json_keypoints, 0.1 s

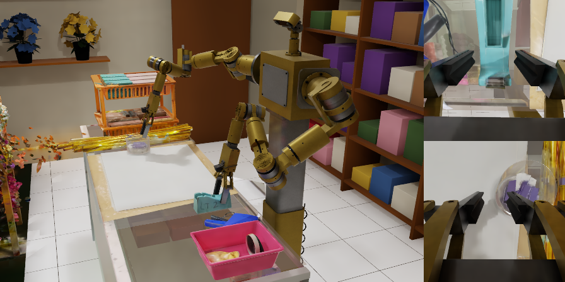R 534 -485 119, 34 1 -94, 1 -100 -1, 39. L 365 192 43, 23 1 -97, -1 -100 -1, 66. Camera 945 1675 872, -33 -88 -34, -94 35 0
{"right": {"points": [492.5, -486.2, 232.1, 533.5, -455.7, 119.5, 533.9, -514.8, 119.2]}, "left": {"points": [336.9, 190.9, 159.4, 364.7, 148.7, 42.4, 365.2, 234.6, 43.1]}}

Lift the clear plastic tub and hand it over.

{"right": {"points": [504.4, -489.3, 206.8, 544.8, -458.9, 93.9, 545.0, -518.8, 93.7]}, "left": {"points": [337.0, 190.8, 159.5, 364.7, 144.4, 42.4, 365.2, 239.0, 43.2]}}
